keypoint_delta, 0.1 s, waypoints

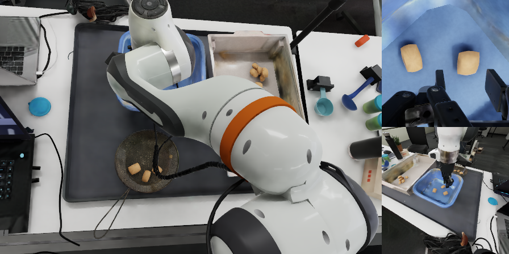R -15 758 348, -1 100 2, -75 -2 67, 42. Camera 855, 15 96 24, 99 -16 0

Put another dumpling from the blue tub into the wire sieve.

R492521516502498500509501494
